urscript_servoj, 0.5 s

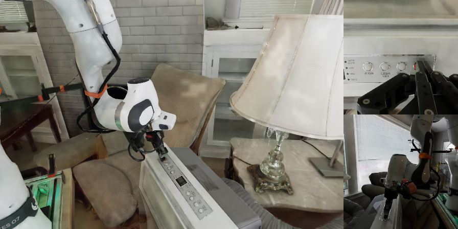R joints 11 17 2 -149 -27 178 36, 452 145 272, 19 4 -98, -6 100 3, 0. Camera 240 -461 793, 35 82 -46, 91 -41 -2
servoj([0.1985, 0.2921, 0.0290, -2.6007, -0.4739, 3.1097, 0.6348])
rq_move(254)

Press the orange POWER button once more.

servoj([0.2286, 0.3264, -0.0065, -2.5824, -0.4914, 3.1289, 0.6490])
rq_move(255)
